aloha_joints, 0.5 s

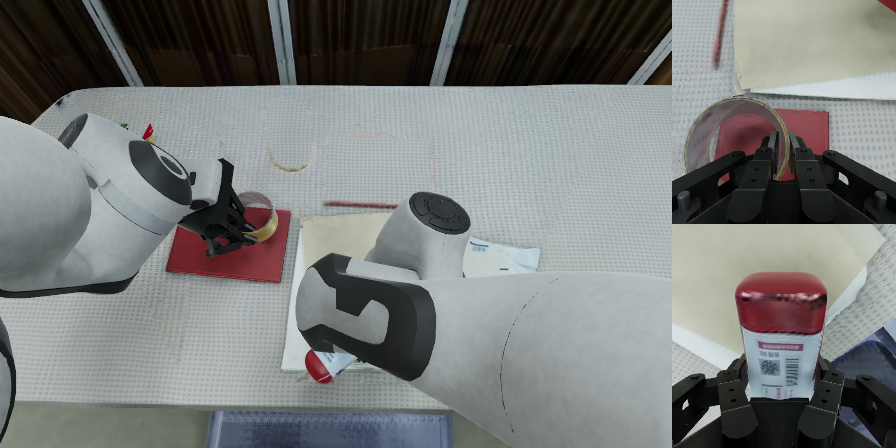R joints 35 -5 -4 -161 37 147 0, 271 -43 74, -23 25 -94, -74 -68 0, 54. L joints -16 9 10 -144 -57 141 89, 442 140 79, 0 -50 -87, -100 0 0, 9. Camera 120 -24 835, 42 1 -91, 3 -100 0
[-0.276, 0.161, 0.182, -2.510, -0.991, 2.468, 1.545, 0.11, 0.611, -0.080, -0.077, -2.819, 0.648, 2.565, -0.004, 0.63]

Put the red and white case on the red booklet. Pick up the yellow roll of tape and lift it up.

[-0.120, -0.088, 0.339, -2.627, -0.672, 2.299, 1.518, 0.00, 0.640, 0.065, -0.009, -2.515, 0.664, 2.570, 0.480, 0.16]
